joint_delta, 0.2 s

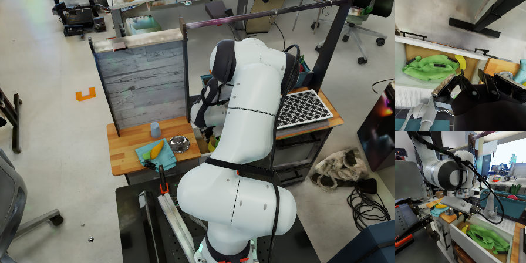R joints -27 54 11 -114 -18 164 -18, 534 -107 34, -2 8 -100, -27 96 8, 44. Camera -274 148 1166, 60 -14 -79, -22 -98 0

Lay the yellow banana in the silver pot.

R521527481531468498471499
